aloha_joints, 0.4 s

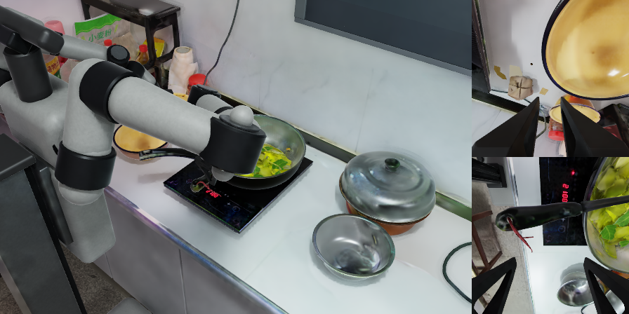R joints -66 75 -78 -142 0 56 -60, 303 -180 219, 0 0 -100, 100 1 0, 89. L joints -51 64 -65 -112 -51 -17 -51, 440 194 150, 32 -4 -94, -37 91 -17, 28. Camera -310 -725 949, 59 49 -64, 64 -77 1
[-0.883, 1.125, -1.131, -1.953, -0.887, -0.296, -0.883, 0.31, -1.147, 1.315, -1.354, -2.480, 0.003, 0.982, -1.048, 0.99]

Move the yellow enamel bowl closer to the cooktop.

[-0.830, 1.483, -1.196, -2.005, -0.675, -0.332, -0.621, 0.48, -1.147, 1.313, -1.350, -2.473, 0.002, 0.977, -1.052, 0.99]
